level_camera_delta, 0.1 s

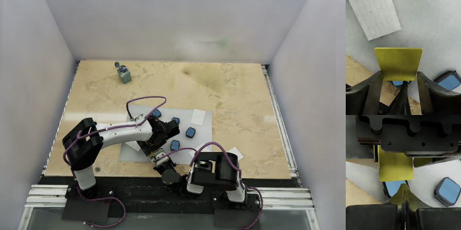R -44 931 332, -47 20 86, 84 -20 50, 0. L -76 912 362, -25 92 32, 78 0 62, 53. Camera 966, 2 86 50, 100 -2 0

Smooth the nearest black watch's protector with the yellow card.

R510525495497497487500 L500511500500499502460
